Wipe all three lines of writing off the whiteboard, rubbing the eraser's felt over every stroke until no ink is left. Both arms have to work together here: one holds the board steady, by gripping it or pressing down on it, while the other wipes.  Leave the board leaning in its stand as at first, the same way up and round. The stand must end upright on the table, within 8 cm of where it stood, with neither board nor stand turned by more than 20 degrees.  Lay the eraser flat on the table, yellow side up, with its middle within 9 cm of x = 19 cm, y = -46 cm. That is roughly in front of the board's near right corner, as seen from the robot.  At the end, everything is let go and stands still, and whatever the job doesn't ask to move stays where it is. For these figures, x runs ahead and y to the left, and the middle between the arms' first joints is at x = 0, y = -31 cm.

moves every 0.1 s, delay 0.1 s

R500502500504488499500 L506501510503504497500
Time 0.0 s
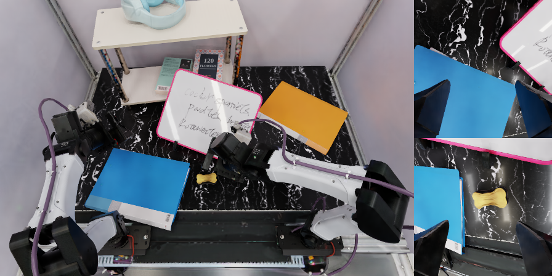C560 R499690330469582548588544483088 L420679354522565573585451518089

R500505501508475497500 L512502520506507494500
R501507501512464496500 L520503533510512490500
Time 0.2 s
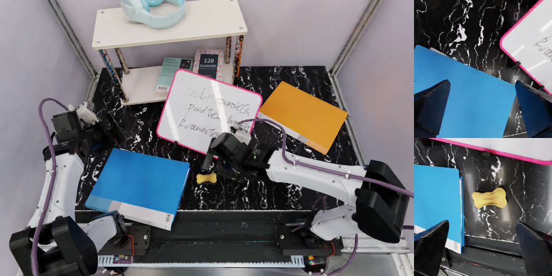C560 R499691329468582547589543486088 L420679354523565572585450518089

R500503504515459497500 L526501542515515487500
R496498505517455499500 L534496550520519484500
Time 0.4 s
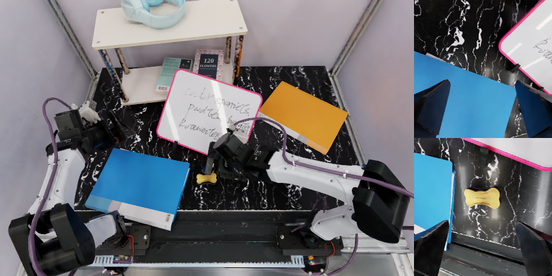C560 R501695329464582544592539501088 L421682358528563572583447514089

R493495505519453500500 L538491555523521482500
R493496504519452500500 L539487556525522481500
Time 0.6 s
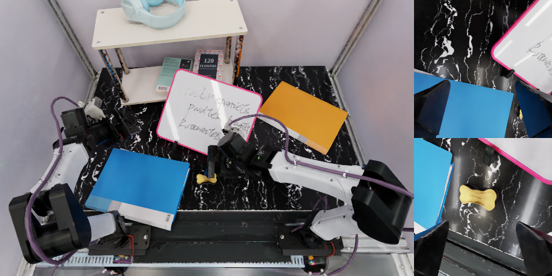C560 R502696329457581540590537521088 L425685364537558573580440506089

R494497503519451499500 L538484555526522482500
R494498503519451499500 L536479552526521483500
